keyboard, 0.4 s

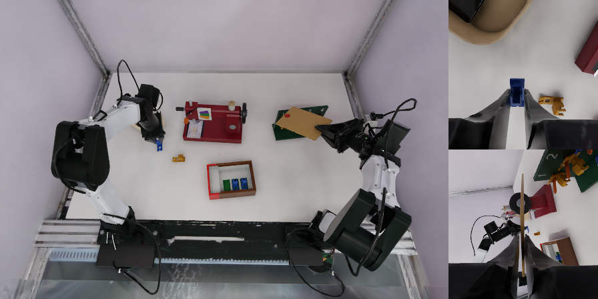R 301 664 436, -50 31 81, 23 95 -22, 3. L -265 809 491, -4 96 29, 99 -1 17, 14. Camera 874, -1 88 48, 100 1 0

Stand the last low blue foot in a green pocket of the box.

R> x3 L> d29 r16 s46 e1 l1 x14
